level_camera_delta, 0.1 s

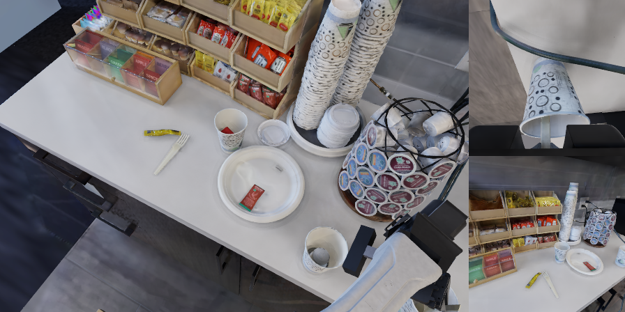R 368 628 81, 43 88 -21, 54 -6 84, 9. Camera 769, 0 85 53, 100 0 0

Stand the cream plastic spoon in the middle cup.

R497501505502500498494
